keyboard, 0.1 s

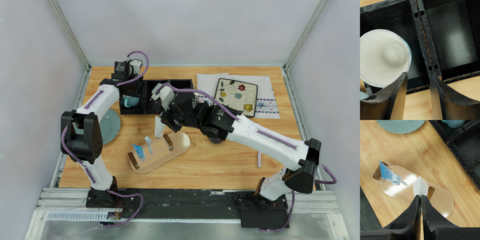R -66 654 382, -73 52 44, 51 -2 86, 0. L -213 814 630, 18 73 66, 97 0 -26, 30. Camera 952, -1 86 50, 100 1 0

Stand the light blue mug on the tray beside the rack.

R> x1 L> x1
